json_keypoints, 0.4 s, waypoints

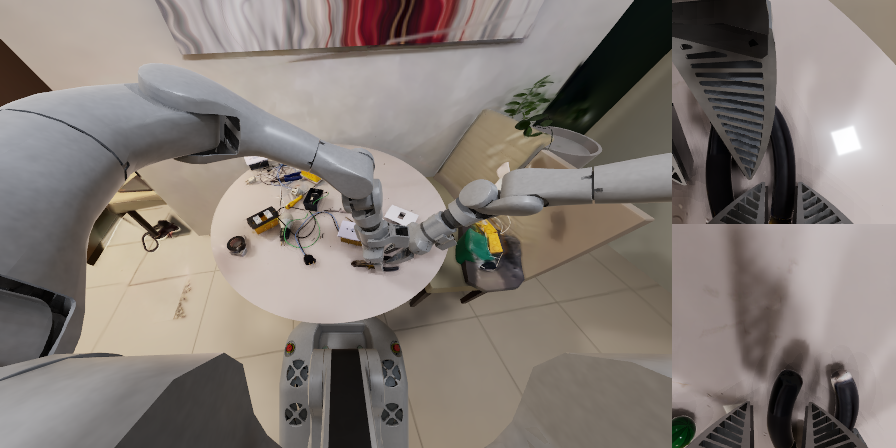R 384 -161 22, 3 50 -87, -100 5 -1, 33. L 344 -126 20, -3 -27 -96, -99 13 0, 17. Base. Head 0 51. Camera 46 25 625, 63 0 -78, 0 -100 -1
{"right": {"points": [380.2, -221.0, 126.0, 410.7, -162.8, 22.1, 357.4, -160.1, 21.7]}, "left": {"points": [348.5, -93.5, 135.0, 326.2, -123.9, 19.6, 362.7, -128.7, 19.7]}, "base": [0.0, 0.0, 0.000], "head": [0.000, 0.892]}

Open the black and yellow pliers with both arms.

{"right": {"points": [380.5, -218.4, 122.8, 408.4, -160.1, 18.9, 360.4, -157.6, 18.5]}, "left": {"points": [348.0, -92.9, 134.9, 328.4, -123.8, 19.4, 360.8, -128.2, 19.7]}, "base": [0.2, 0.2, 0.000], "head": [0.000, 0.888]}
